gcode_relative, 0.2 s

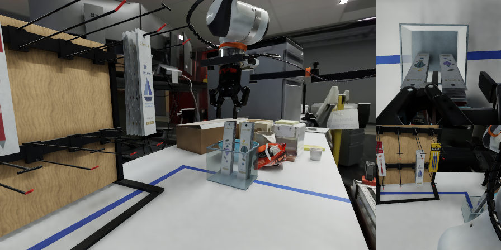R 431 -211 208, 1 18 -98, 100 -6 0, 53. Camera 191 398 267, 54 -83 -13, -84 -54 -2

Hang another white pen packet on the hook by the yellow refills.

G91 G1 X0.0 Y0.0 Z0.0 A0.0 B0.0 C0.0 S53.5
